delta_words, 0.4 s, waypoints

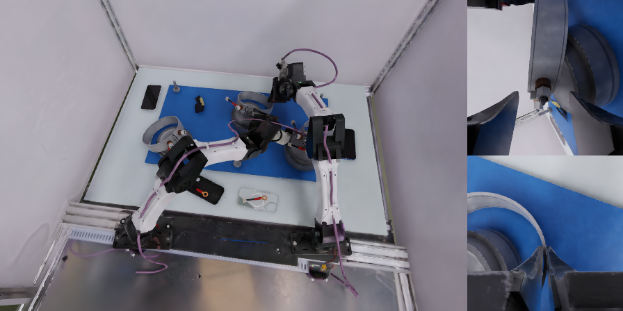R 153 878 745, -42 69 59, 91 33 26, 5. L 76 827 607, 18 41 89, -10 91 -40, 58. Camera 937, -1 88 47, 100 1 0

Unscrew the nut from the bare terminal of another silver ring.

R close 5 L left 5 down 2 away 4 tipaway 1 ccw 2 tipleft 1 open 1
